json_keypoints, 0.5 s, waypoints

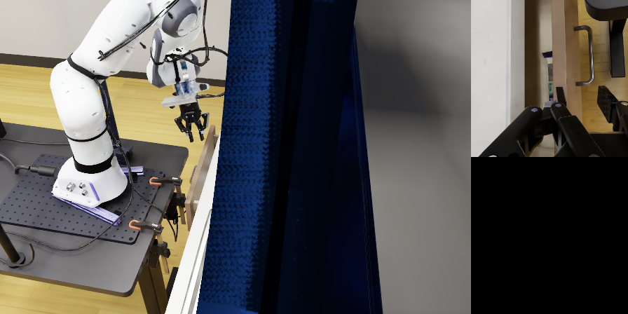R 203 364 184, 28 -43 -86, -95 -2 -31, 40. Camera 572 -828 1223, -13 73 -68, 98 18 0
{"arm": {"points": [169.1, 416.5, 287.0, 231.7, 364.9, 193.6, 174.6, 364.0, 175.2]}}

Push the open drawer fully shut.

{"arm": {"points": [153.1, 430.1, 278.2, 227.7, 375.0, 196.3, 174.1, 373.8, 170.1]}}
